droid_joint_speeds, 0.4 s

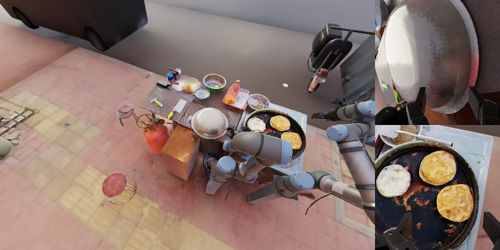R joints -72 -54 -111 -78 82 15, 373 -302 435, 47 1 -88, 2 -100 -1, 87. L joints -97 -87 -160 12 129 47, 333 249 128, 51 57 -64, -43 -48 -76, 55. Camera -401 446 1224, 55 12 -83, 22 -98 0

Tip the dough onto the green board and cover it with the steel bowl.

[0.00, 0.00, 0.00, 0.00, 0.00, 0.00, 0.01, 0.35, 0.95, 0.48, -1.61, -0.46, 0.14, 0.00]
